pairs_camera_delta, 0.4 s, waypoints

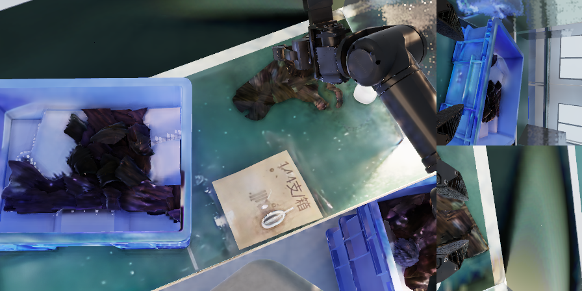R 167 -215 1175, -13 -25 96, 97 -21 8, 62. L -260 268 871, -24 -78 57, 96 -26 6, 92. Camera 1101, 0 -32 -95

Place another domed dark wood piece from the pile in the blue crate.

R: position x=-3 y=-7 z=+20 rotation rx=+6.2 ry=-3.0 rz=-3.3 grip=-48
